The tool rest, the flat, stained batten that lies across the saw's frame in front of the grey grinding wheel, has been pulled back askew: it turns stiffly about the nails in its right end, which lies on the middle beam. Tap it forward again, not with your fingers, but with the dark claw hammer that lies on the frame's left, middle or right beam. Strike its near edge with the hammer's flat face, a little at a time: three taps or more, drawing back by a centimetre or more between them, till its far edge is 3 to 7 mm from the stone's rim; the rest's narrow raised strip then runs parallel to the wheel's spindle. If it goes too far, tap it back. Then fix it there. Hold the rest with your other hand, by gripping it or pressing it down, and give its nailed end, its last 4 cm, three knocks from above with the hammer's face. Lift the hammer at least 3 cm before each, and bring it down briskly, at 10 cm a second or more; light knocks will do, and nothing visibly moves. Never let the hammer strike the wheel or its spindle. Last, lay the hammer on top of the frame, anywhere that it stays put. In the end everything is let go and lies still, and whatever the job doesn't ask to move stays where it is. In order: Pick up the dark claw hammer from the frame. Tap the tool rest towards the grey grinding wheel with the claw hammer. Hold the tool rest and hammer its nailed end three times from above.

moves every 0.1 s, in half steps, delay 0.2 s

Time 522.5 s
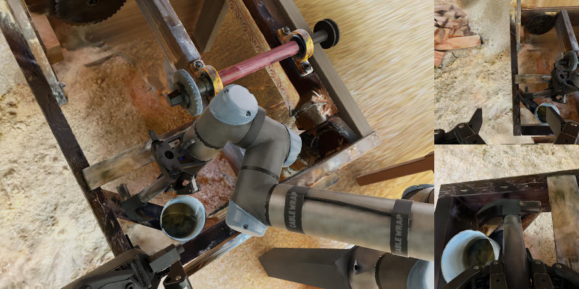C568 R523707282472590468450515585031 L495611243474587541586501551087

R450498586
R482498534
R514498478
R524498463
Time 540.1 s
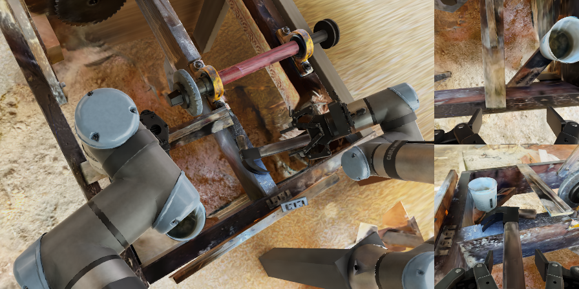C568 R601705315424559472467502594062 L493684287500600500545500411088

R514408502
R510440501
R506464501
R504480502
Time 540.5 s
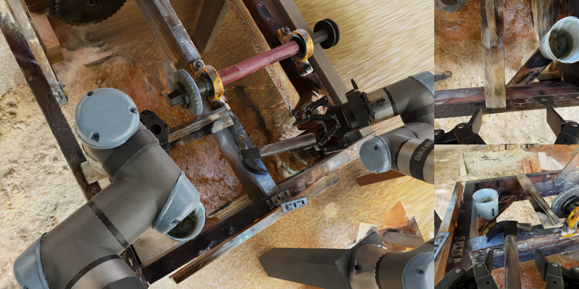C568 R603690316424559472467502594062 L493684287500600500545500411088

R502490502
R502496502
hold
hold
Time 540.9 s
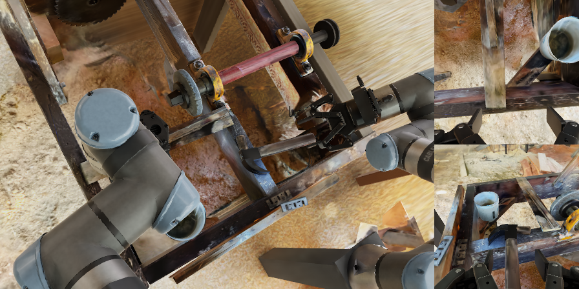C568 R604688316424559472467502594062 L493684287500600500545500411088

hold
hold
hold
hold
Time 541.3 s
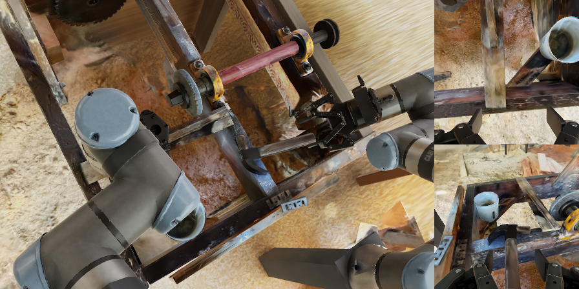C568 R604688316424559472467502594062 L493684287500600500545500411088

hold
hold
hold
hold
